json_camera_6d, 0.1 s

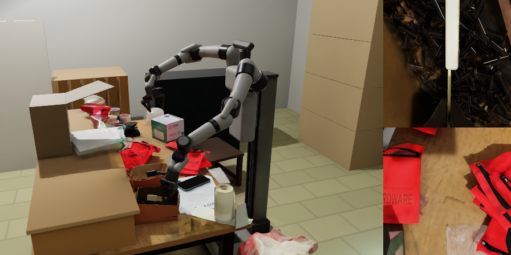R -208 -110 2083, 32 95 -6, -76 22 -61, 89. L -113 309 1493, -28 96 4, 27 4 96, 3. Camera 880, 0 -94 -34
{"right": {"position": [-0.208, -0.110, 2.083], "rotation": [0.560, -0.240, -0.793, -0.765, 0.217, -0.606], "gripper": 0.089}, "left": {"position": [-0.113, 0.309, 1.493], "rotation": [-0.920, -0.280, 0.275, 0.274, 0.043, 0.961], "gripper": 0.003}}

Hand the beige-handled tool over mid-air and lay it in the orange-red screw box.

{"right": {"position": [-0.208, -0.110, 2.084], "rotation": [0.560, -0.240, -0.793, -0.765, 0.217, -0.606], "gripper": 0.090}, "left": {"position": [-0.113, 0.313, 1.494], "rotation": [-0.919, -0.281, 0.276, 0.275, 0.043, 0.961], "gripper": 0.000}}
